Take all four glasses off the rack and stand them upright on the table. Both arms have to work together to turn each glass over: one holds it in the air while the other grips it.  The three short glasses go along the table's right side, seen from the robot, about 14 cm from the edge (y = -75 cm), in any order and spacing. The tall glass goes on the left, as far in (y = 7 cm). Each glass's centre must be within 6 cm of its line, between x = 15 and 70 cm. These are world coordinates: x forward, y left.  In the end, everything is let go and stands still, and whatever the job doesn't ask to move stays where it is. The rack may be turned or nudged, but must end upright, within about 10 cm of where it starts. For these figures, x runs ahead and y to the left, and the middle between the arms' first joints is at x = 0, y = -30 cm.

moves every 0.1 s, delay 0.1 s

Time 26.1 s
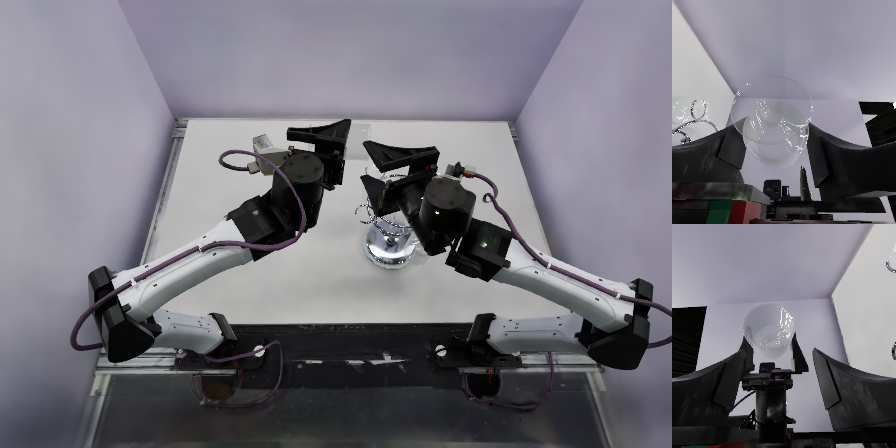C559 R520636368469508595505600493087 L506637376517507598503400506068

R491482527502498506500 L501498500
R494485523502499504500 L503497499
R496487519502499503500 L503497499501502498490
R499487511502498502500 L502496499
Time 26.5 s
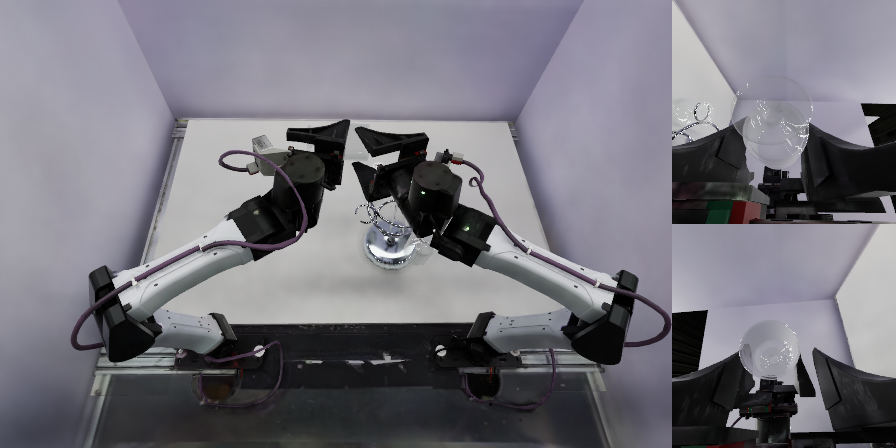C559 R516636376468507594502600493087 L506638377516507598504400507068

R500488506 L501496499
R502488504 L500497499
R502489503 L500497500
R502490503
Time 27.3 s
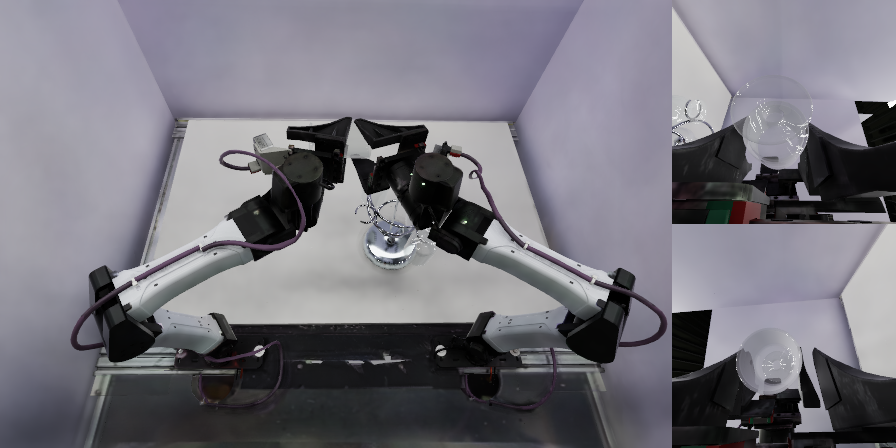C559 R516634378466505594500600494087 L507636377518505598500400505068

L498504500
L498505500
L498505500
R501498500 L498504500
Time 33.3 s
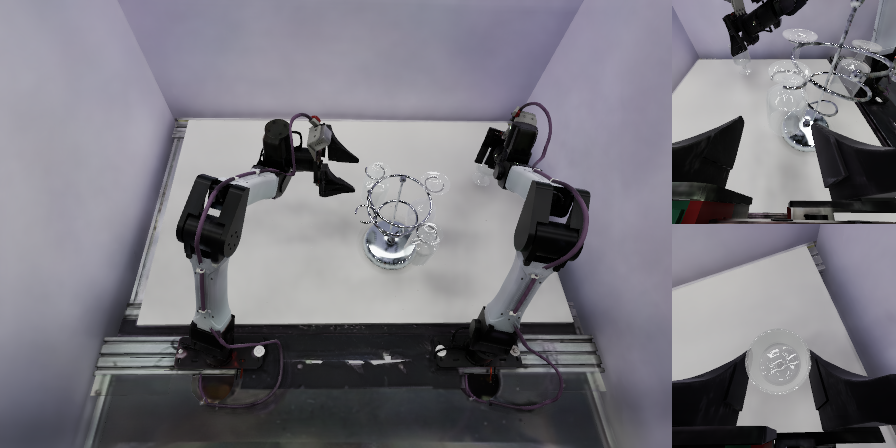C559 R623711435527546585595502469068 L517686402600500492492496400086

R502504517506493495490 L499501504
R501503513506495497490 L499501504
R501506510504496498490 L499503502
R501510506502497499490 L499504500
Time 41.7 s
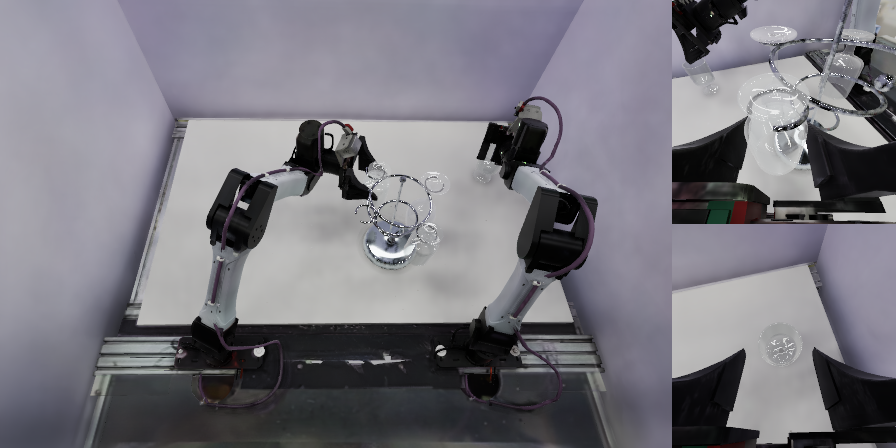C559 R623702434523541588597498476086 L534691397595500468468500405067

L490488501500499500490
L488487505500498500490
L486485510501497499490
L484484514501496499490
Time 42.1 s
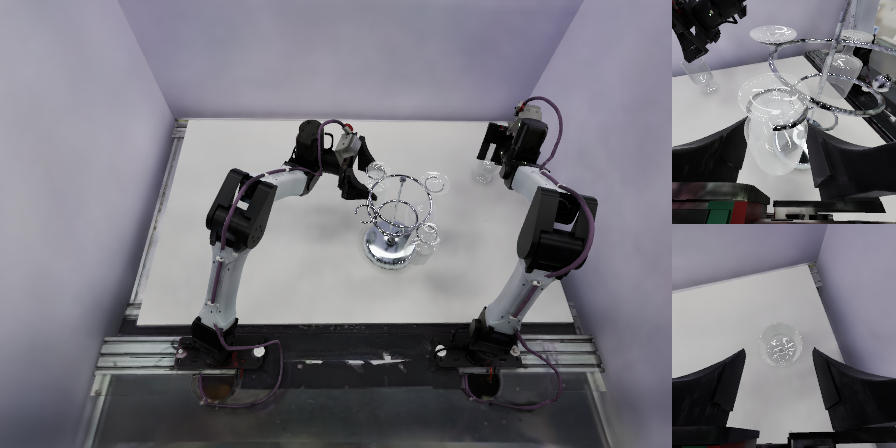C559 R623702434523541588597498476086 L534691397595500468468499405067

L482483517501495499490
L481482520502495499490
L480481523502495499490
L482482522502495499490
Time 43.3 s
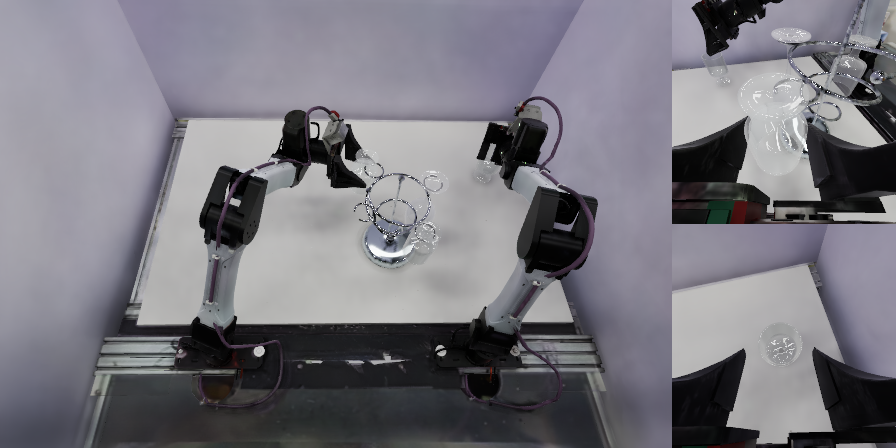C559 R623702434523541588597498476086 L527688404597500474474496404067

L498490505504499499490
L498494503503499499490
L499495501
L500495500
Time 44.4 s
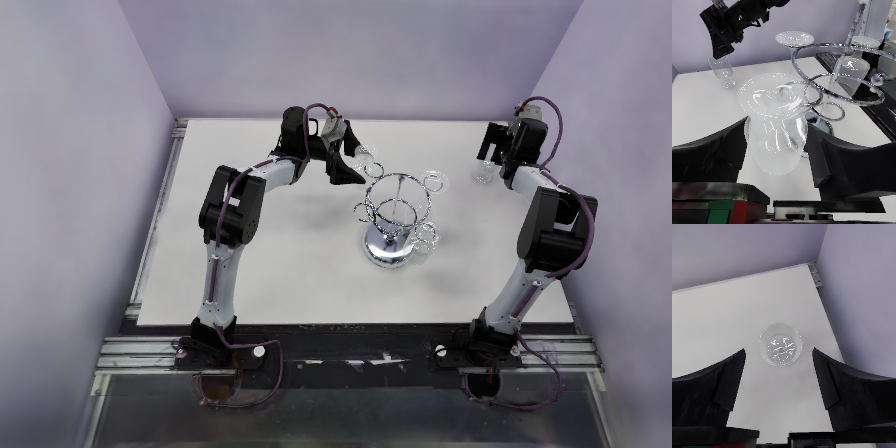C559 R623702434523541588597498476086 L526687406597499475475500403067

L500497499
L500498499
L500498499
L500498499
L500498499
L500498499
L500498499
L500498499
L500498499
L500498499
R496496495500503501500 L498498502
R491491491501505501500 L496499505499499500490
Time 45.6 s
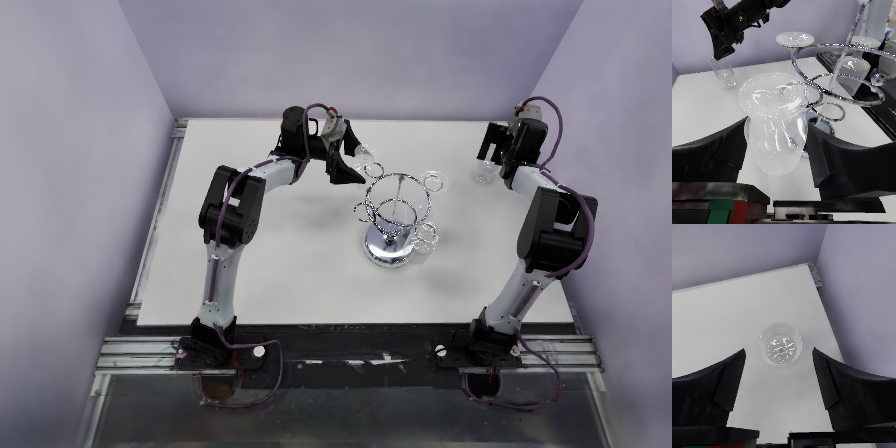C559 R623702434523541588597498476086 L526686406597499475475500403067

R480479479502510502500 L490497513497494501490
R468468467503514503500 L485494520495490501490
R455458451506518505500 L477486528488481502490
R452454442508521507500 L472479531482475502490
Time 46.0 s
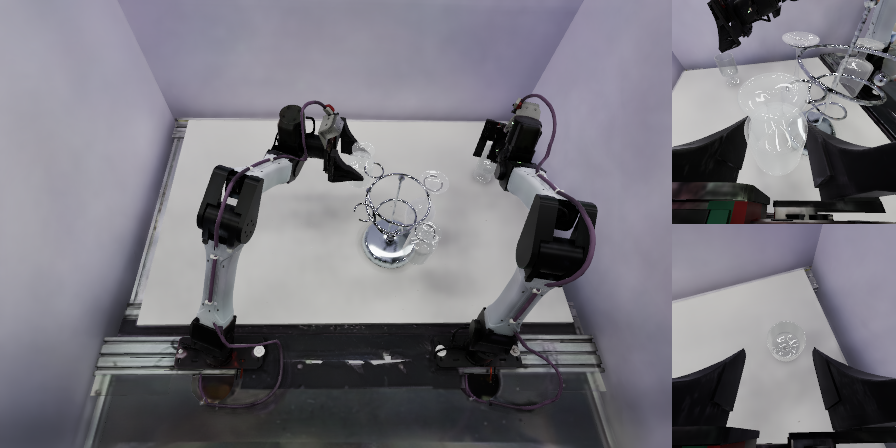C559 R617694430529537588595498469086 L524686409598499480480497402067

R454459435511523511500 L471470529473467501490
R459464434512523513500 L472469524466462500490
R461470434514520517500 L478473516460458497490
R462472436515518519500 L483478513457456495490
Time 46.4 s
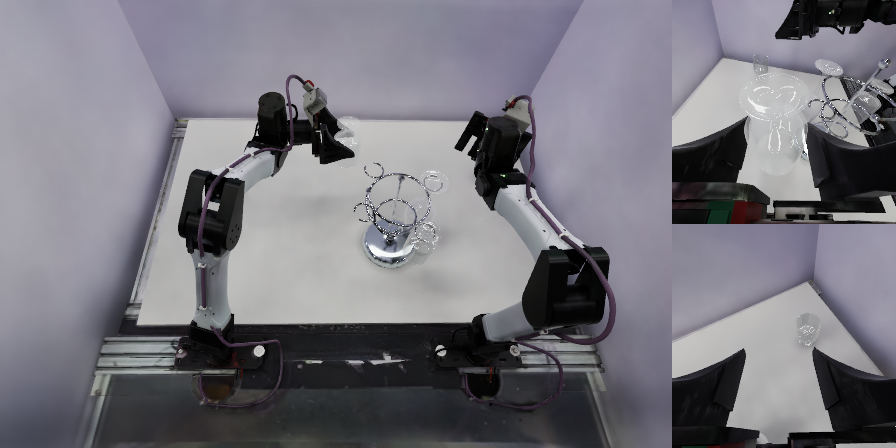C559 R598673414539523589590513458086 L514673417599499511511480403067

R461472437517513524500 L488481506456455491490
R460472440518510527500 L492482502457454488490
R458474442518504532500 L499482490459455483490
R456477446518500535500 L504481482461455480490
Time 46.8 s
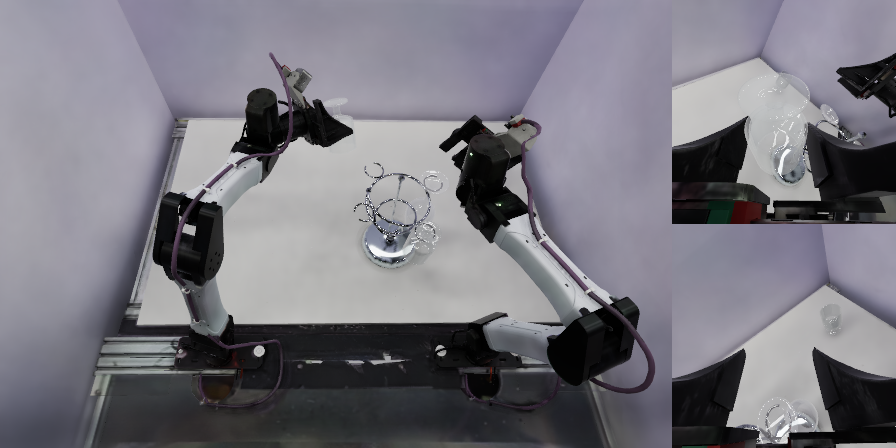C559 R581655397539510591580544461086 L508661415585502552545446428067

R451481450515494538500 L501480474465455475490
R448482455512489540500 L497479470468454472490
R441485460508484541500 L491480466472454468490
R436484463505480541500 L488479463476455465490
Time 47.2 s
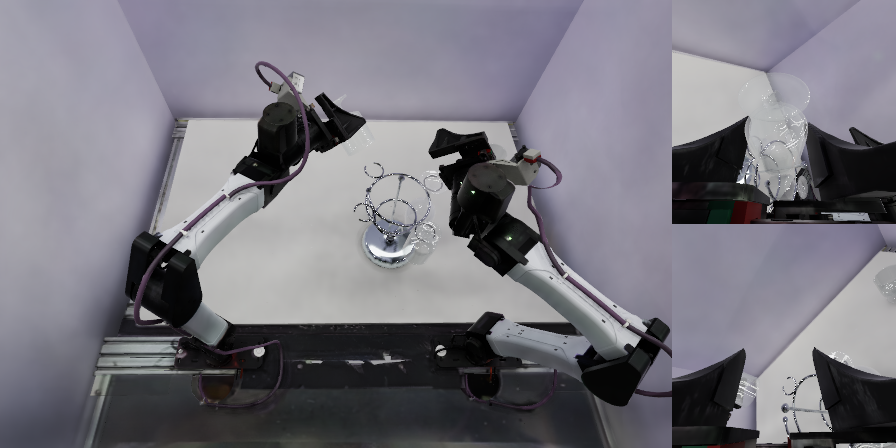C559 R562641380525502597559579484086 L511649400561505579549419468067

R430484464501476539500 L483482462481457463490
R426483465498474538500 L479484463484459462490
R429489468494475532500 L477491472488465467490
R430498472492476525500 L478497479491470472490
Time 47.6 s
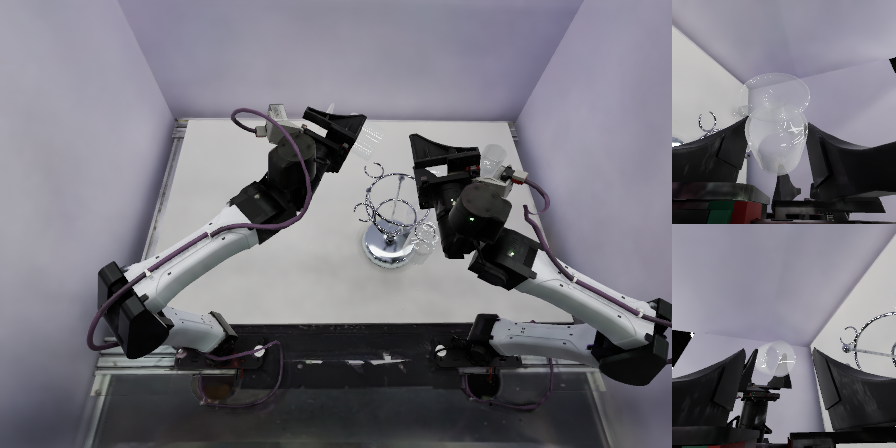C559 R541631368498500600524597500086 L510637382532503595523403495067

R444506479492480517500 L484505492493478482490
R457510484493484511500 L491511499495484489490
R474510491494490505500 L499515504496491496490
R483509494496494502500 L504514504497495499490
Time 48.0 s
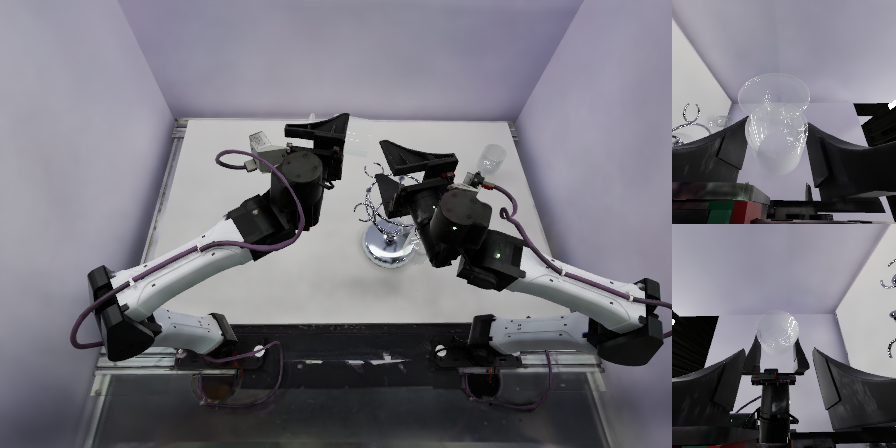C559 R526630362480502598504600498086 L505633376512503599502400503067

R488509497497496499500 L509515503
R490512497497497497500 L512514502498500502490
R490512498497497496500 L513514502498501503490
R490512498497497496500 L514514502498502503490
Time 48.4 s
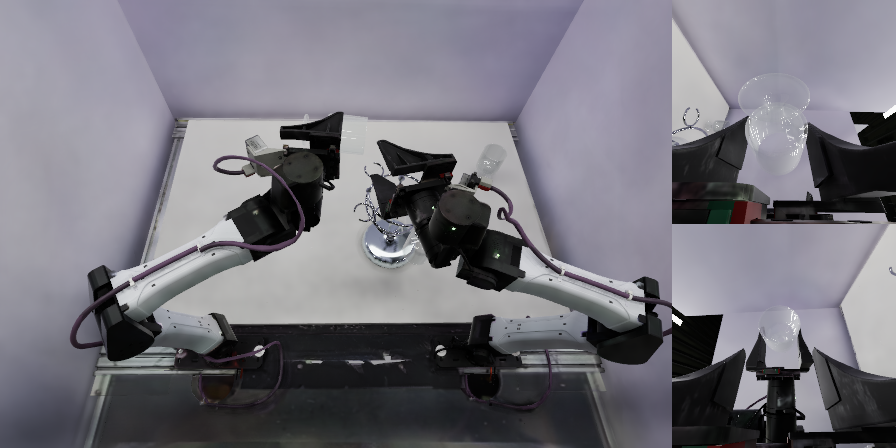C559 R525629361477502597500600498086 L503633377508504600499400504067

R491512499498497496500 L513514503498502503490
R494509499498498497500 L511513503498501503490
R498506499 L508510503
R499504500 L504505501
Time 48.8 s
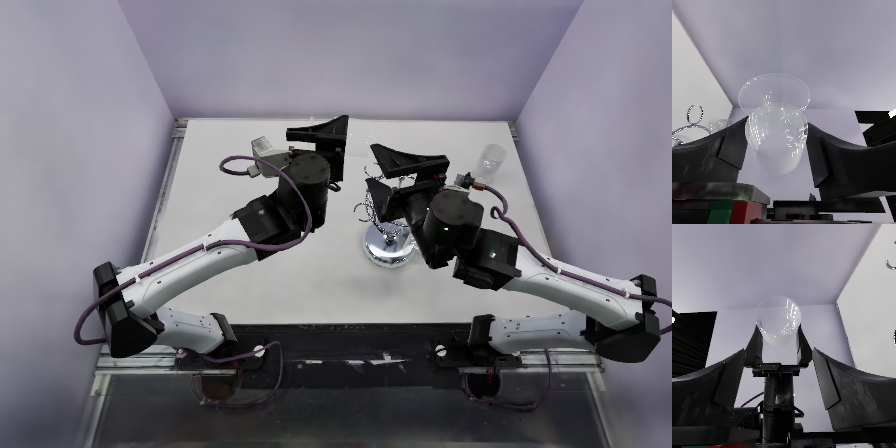C559 R522631361475505597502600496086 L506636377509505599502400505067

R500502500
hold
hold
hold
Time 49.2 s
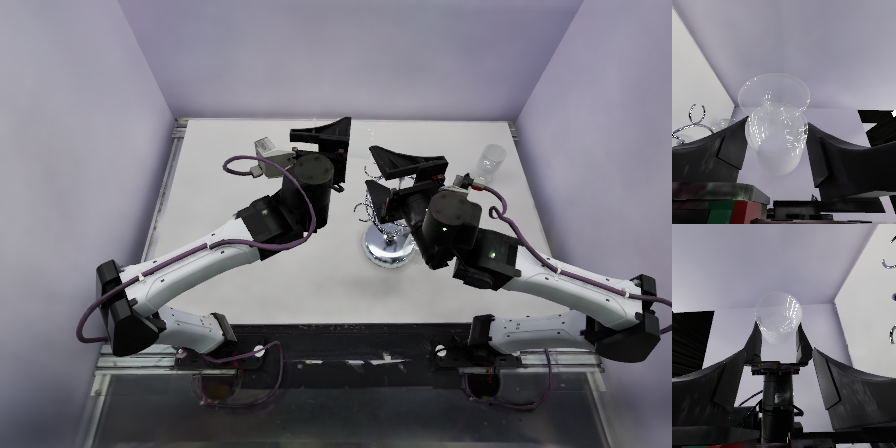C559 R522632361475506597503600495086 L507636377509506599503400506067

R500500504
R499500507
R497500516501498501500
R496499523501497502500
R496496532501497504500
R493494533502496505500
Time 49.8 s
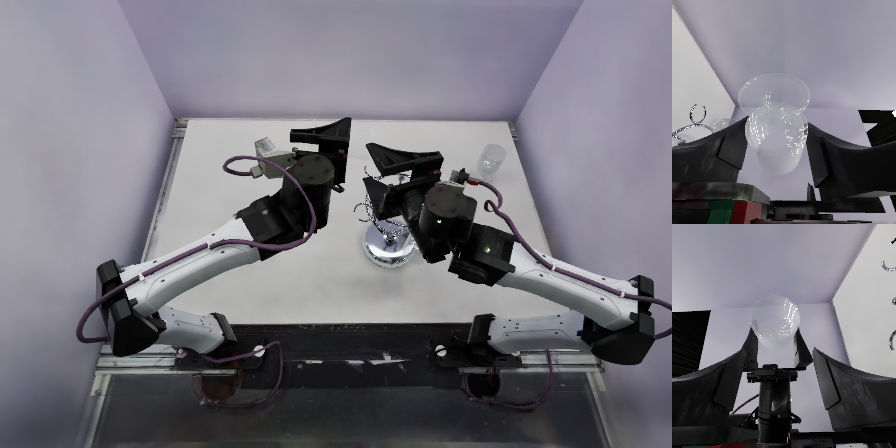C559 R521634365474507596504600494086 L507637377509506599503400506067

R489492530502496505500
R489487528503496505500
R492485522503497505500 L500498500
R495487519503499505500 L500497499
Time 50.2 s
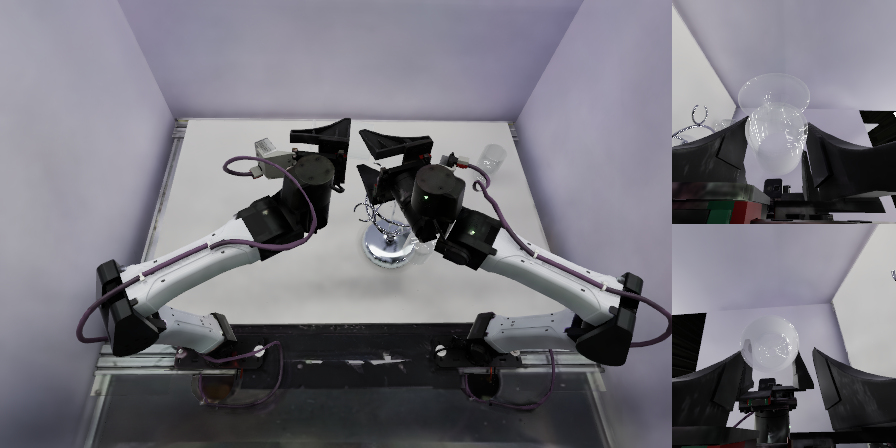C559 R518636374471508595504600493086 L506637377509506599503400506067

R498488512503499504500 L500497499
R500488507503500504500 L500497500
R503488505503501503500 L500497499
R504487505503501503500 L500497499
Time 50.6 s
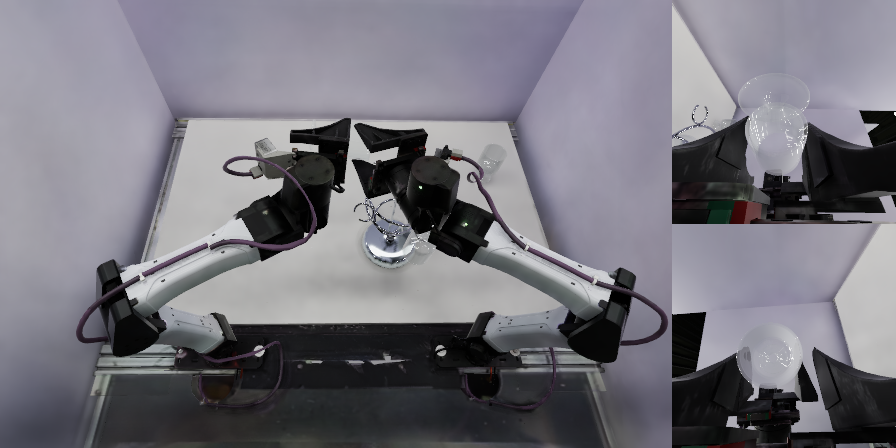C559 R517636377469508595503600492086 L506637377509506599503400506067

R504488505503501503500 L500497500
R504488505503501503500 L500497500
R504489504503501503500
R502491502503501502500
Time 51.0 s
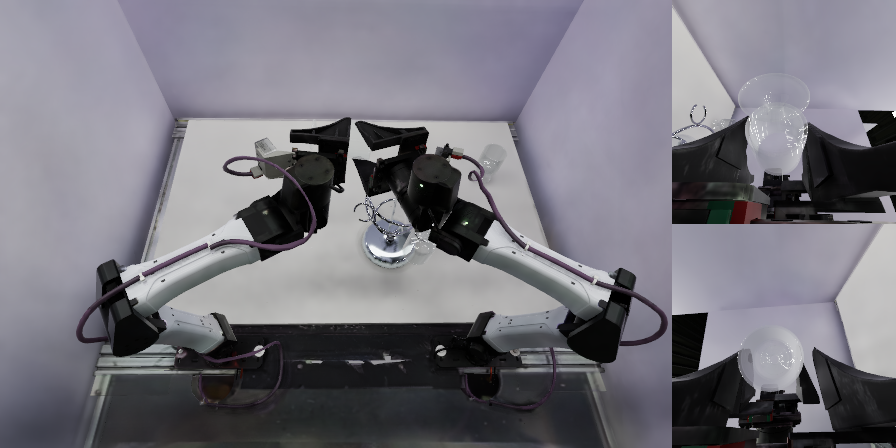C559 R517635378470507595502600493086 L507637377509506599503400506067

R501494501
R501497500
hold
hold
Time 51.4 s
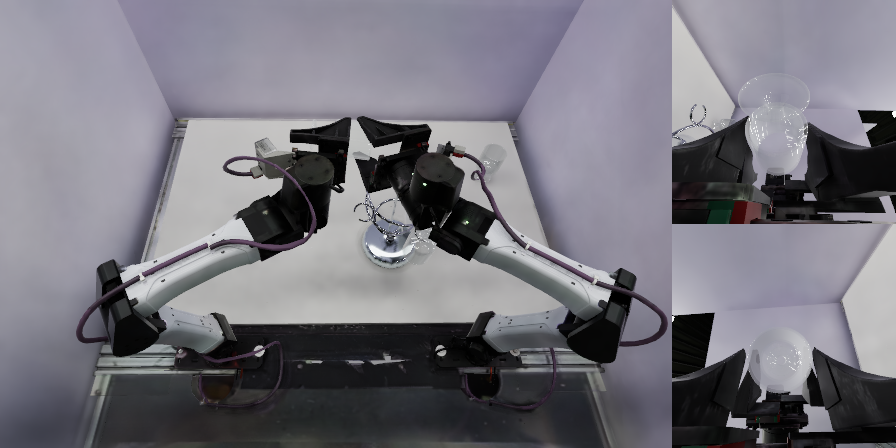C559 R517632378470504595500600496086 L507637377509506599503400506067

hold
hold
R500501500499500500468
R500501500499500500468
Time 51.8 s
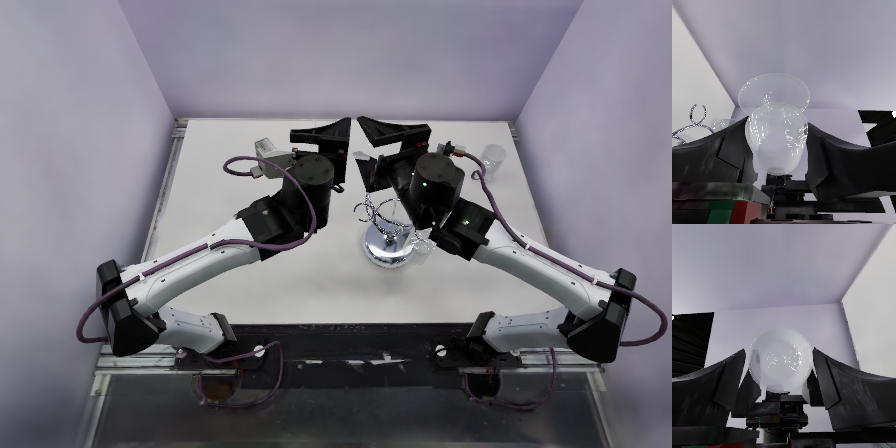C559 R517632378470504595500600496082 L507637377509506599503400506067

R500501500499500500477
R500500500500500501488
R500500500500500501488
R501500500500500501488
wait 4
L500500500500500500520
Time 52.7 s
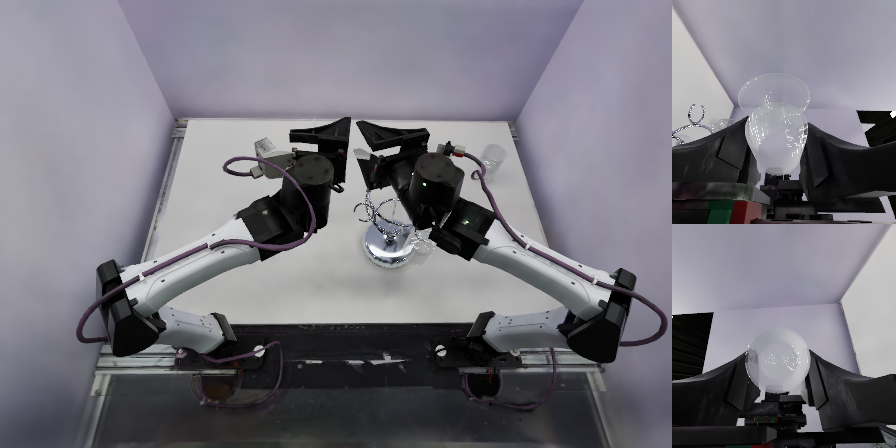C559 R517633378470504595501600496068 L507636377509506599502400505067

L500500500500500500520
L500501500500500500518
L500504500
L501507500
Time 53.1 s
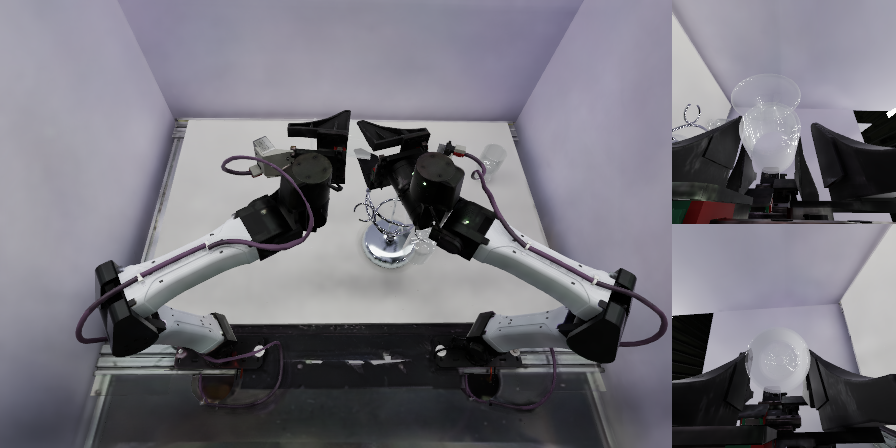C559 R518633379470505595501600495068 L506635377509505599500400505086

L501507500
L501507500
L501507500
L501507501
L500507498
L499506495
R505498499 L496505486
R510496498 L493503477
R521497501501502499490 L482504471499502503500
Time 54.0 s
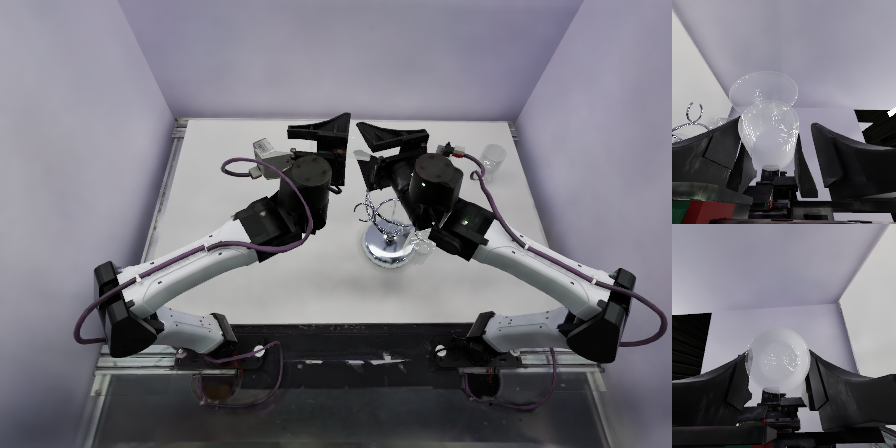C559 R518634379470505595501600495068 L506635375510505599501400505086

R531496505502504496490 L470505470499503505500
R543500518504508488490 L453512479498505509500
R549505528505510480490 L445521486498508515500
R556515539504513470490 L442532493497511520500
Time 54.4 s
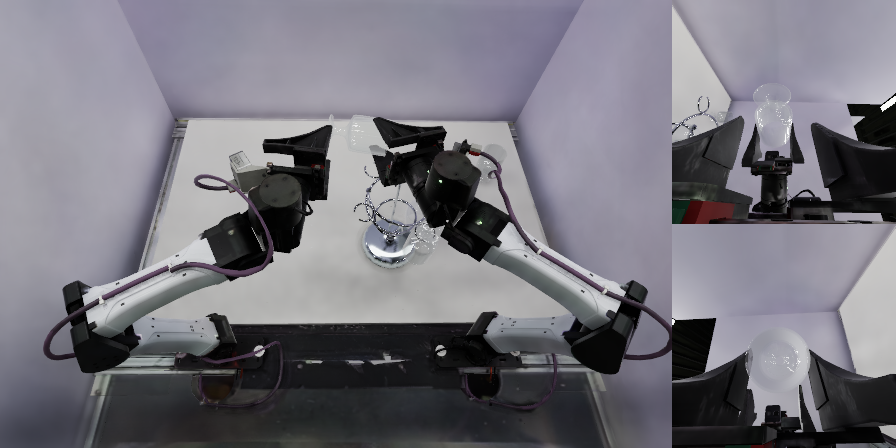C559 R528632382475503597503600498068 L496633366514503599500400503086

R559524546503515462490 L441541498496512523500
R561535546499514457490 L452545495495513523500
R562543545496513454490 L463546492494514522500
R561554541490510455490 L481541490494514518500
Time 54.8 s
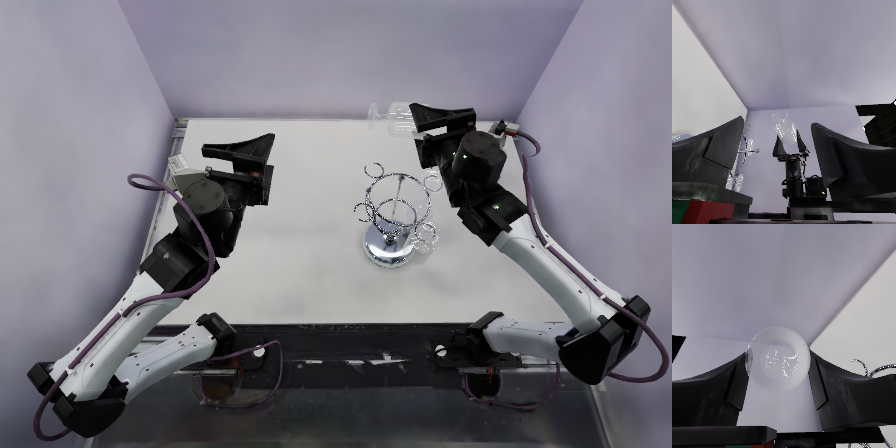C559 R549636396496504600532595497068 L470638366514503599512401501086

R561560537487508455490 L491534491495512514500
R562564531484506458490 L504527494495511510500
R562565526482504460490 L508520496496510508500
R562567521481501463490 L507513499497507505500
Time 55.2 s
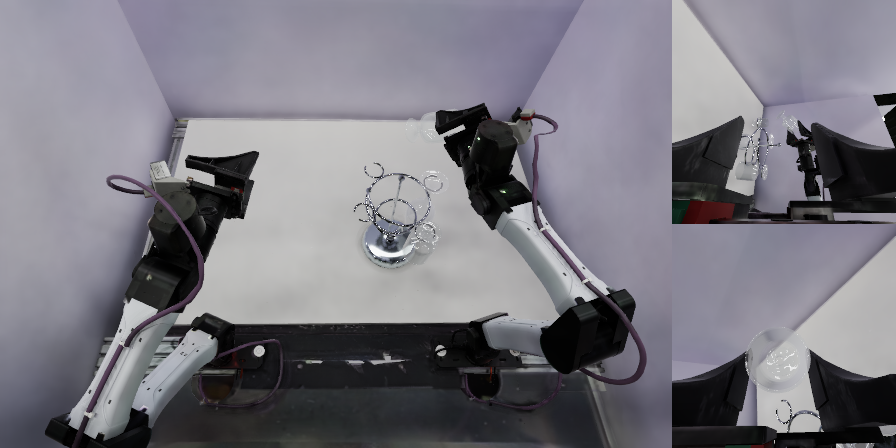C559 R571653407512515598564574480068 L463645363520507598523403502086

R562567517480500465490 L504511501497504504500
R562568513479497468490 L503510502497502503500
R562566512480496469490 L503509503497501503500
R562563510482493471490 L502509503498501503500
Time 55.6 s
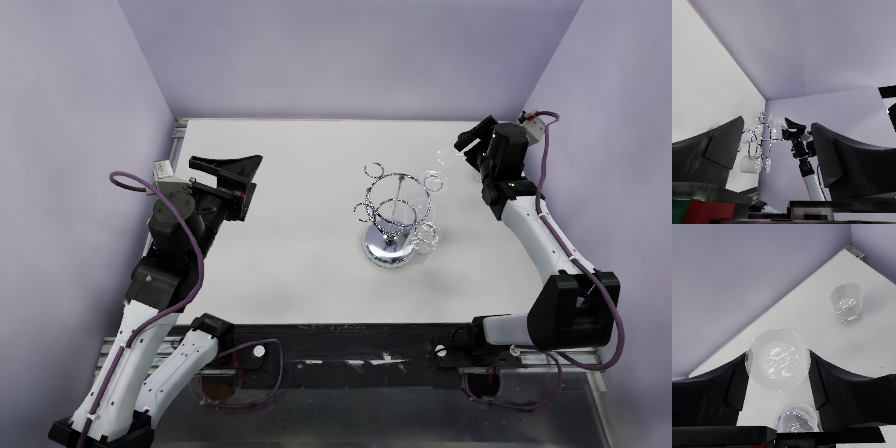C559 R593674411523531592581546464068 L464646362523508597525403502086

R563561510483492471490 L501508503498501503500
R560557510485490473490 L501507503
R557552511488488474490 L501503503
R546545510492488478490 L500501502
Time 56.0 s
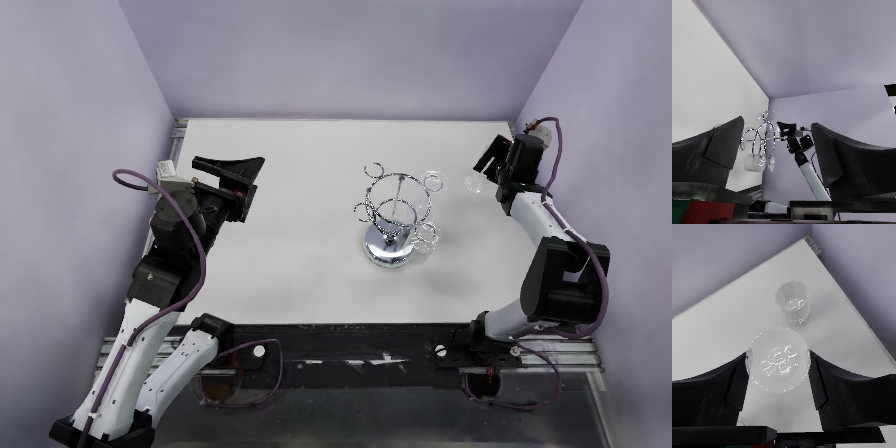C559 R613695412529544585590518460068 L464648363524510597527404503086

R537540510495488481490
R521529509498490486490 L499498499
R510522509501492489490 L499498499
R504515508502494492490 L499498499
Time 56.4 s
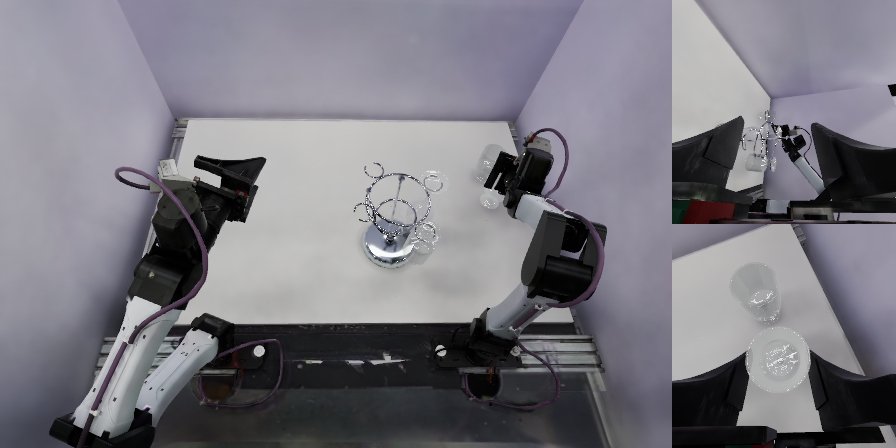C559 R625710413529548583594503466068 L464648363524511596528404504086

R502512507503496494490 L499498499
R502510507502498496490 L499498499
R502510505502498497490 L499498499
R502509505501499497490
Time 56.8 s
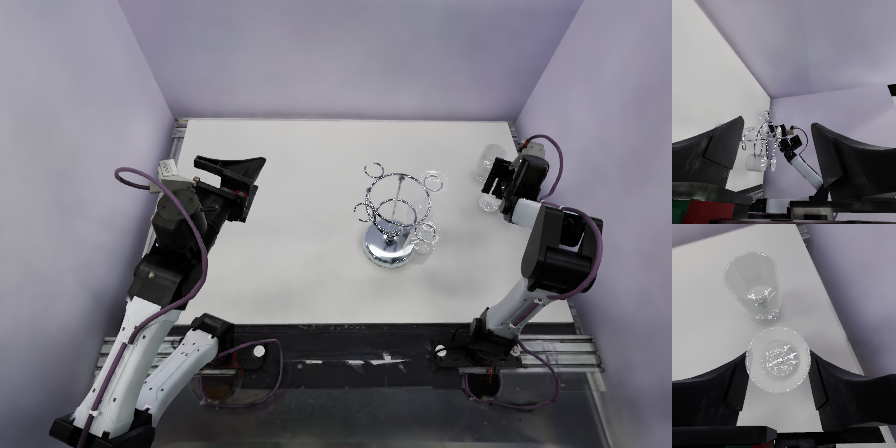C559 R625715414528546584595500469068 L464648363524511596528404504086

R502510503
R501510501
R501510500
R501510499498499498490
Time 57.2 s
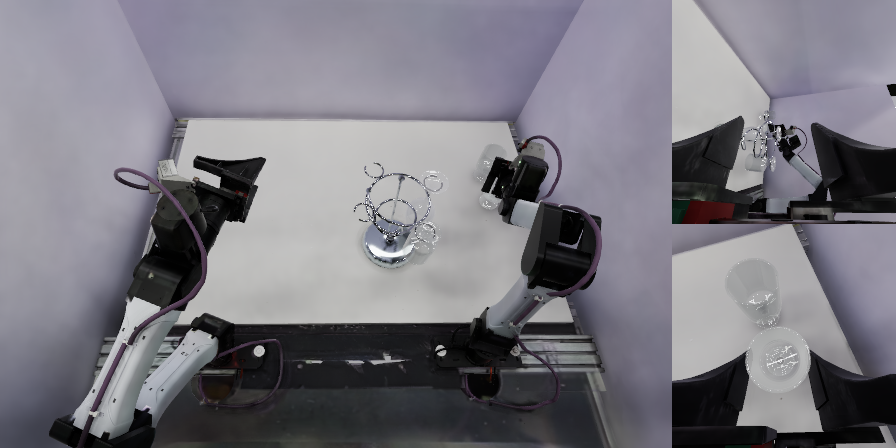C559 R625714415528543586595500469068 L464648363524511596528404504086

R501510498497499499490
R500510498497499499490
R500510498497499499490
R500510497497499499490
